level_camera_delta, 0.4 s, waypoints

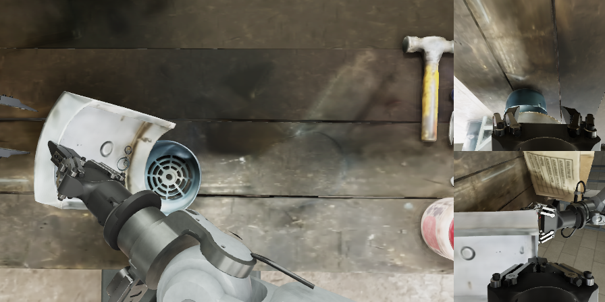R -261 541 32, -73 44 52, -46 -88 9, 2. L -355 650 62, 72 69 -13, 18 0 98, 71. Camera 804, -4 100 4, 100 4 0

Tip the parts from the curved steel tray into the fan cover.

R570500480508501545498 L500500501500500499499
